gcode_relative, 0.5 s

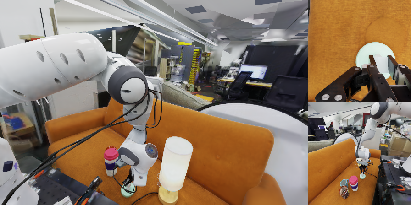R 413 -123 89, 9 44 -90, 97 -23 -2, 25. Camera -56 -428 799, 88 33 -34, 38 -92 7

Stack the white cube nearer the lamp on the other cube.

G91 G1 X-0.1 Y-0.3 Z-3.1 A0.0 B0.0 C0.0 S0.0
